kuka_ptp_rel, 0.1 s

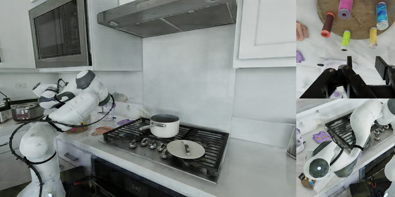R joints -10 56 107 -136 -95 94 93, 532 -185 131, 30 -59 -75, 81 58 -13, 42. Camera -811 -56 465, 82 -54 -17, -55 -84 -1

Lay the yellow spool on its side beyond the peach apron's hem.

PTP_REL {A1 0.00, A2 0.45, A3 -0.41, A4 -0.12, A5 -0.62, A6 0.66, A7 0.58}
GRIP(41.4)
